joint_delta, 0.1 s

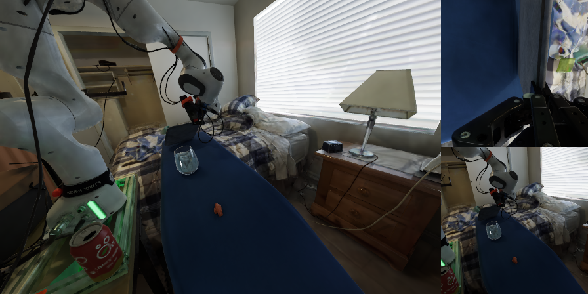R joints -29 8 39 -132 53 121 -36, 455 249 125, -18 74 -64, -12 63 76, 4. Camera 240 -562 289, 38 84 -38, 89 -45 -11

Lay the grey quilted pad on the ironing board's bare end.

R499567484504481545449496
